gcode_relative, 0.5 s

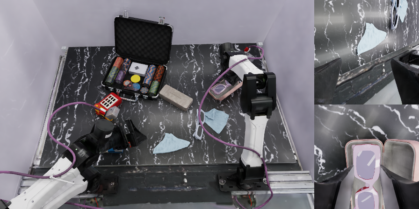R 488 -336 41, 30 -49 -82, -82 -57 4, 45. L 153 124 133, 58 -58 -57, -12 -75 65, 86. Camera -180 29 965, 50 1 -86, -2 -100 -2

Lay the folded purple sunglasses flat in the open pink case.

T1 G91 G1 X0.0 Y0.4 Z0.1 A0.0 B0.0 C0.0 S33.2
T2 G91 G1 X0.0 Y0.0 Z0.0 A0.0 B0.0 C0.0 S86.9
